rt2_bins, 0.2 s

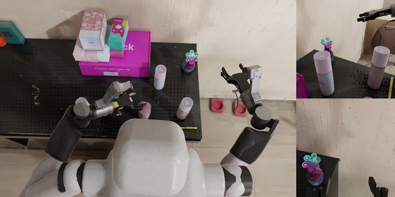R 465 -341 220, 93 21 -29, 22 -97 2, 70. L 342 57 161, 45 -79 -41, -87 -49 1, 70. Camera -32 26 1107, 37 -1 -93, 2 -100 2

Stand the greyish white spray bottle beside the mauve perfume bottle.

0 128 128 128 128 128 128 0 162 117 121 133 131 144 0
